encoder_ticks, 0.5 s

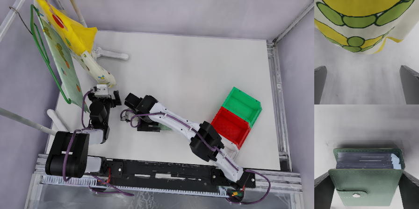R joints 60 139 121 -74 1 -31, 236 61 28, -1 -2 -100, 100 2 -1, 73. L joints -1 89 13 60 -6 -1, 359 312 57, 96 9 -27, 9 -100 0, 85. Camera 44 49 966, 28 2 -96, 7 -100 0
2726,3628,3425,1208,2054,1694,73,2034,3062,2200,2734,1975,2032,85

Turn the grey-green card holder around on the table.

2767,3597,3402,1207,2053,1421,66,2034,3062,2200,2734,1975,2032,85
